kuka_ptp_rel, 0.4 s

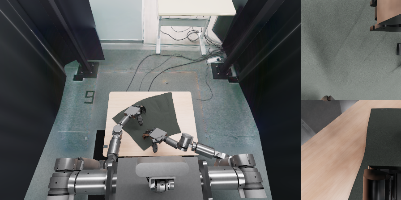R joints -94 86 -157 89 150 26 49, 237 -7 63, -53 13 -84, -83 -28 48, 122, tips -61 -28 152, -102 -168 146, -75 -185 143, -6 -90 64. L joints -88 -106 -96 66 -65 -25 -103, 453 96 60, -51 -33 -80, 84 -1 -54, 116, tips -62 49 146, -92 188 127, -58 193 128, -11 105 33. Camera 32 44 1332, 42 -3 -91, -2 -100 2

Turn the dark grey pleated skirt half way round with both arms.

R: PTP_REL {A1 2.26, A2 3.03, A3 -0.89, A4 -4.20, A5 1.33, A6 -0.35, A7 0.05}
R: GRIP(124.0)
R: SET_middle({middle_x 0.6, middle_y 1.0, middle_z 0.2})
L: PTP_REL {A1 -2.81, A2 -0.93, A3 -0.57, A4 -4.39, A5 -2.00, A6 1.18, A7 3.64}
L: GRIP(124.5)
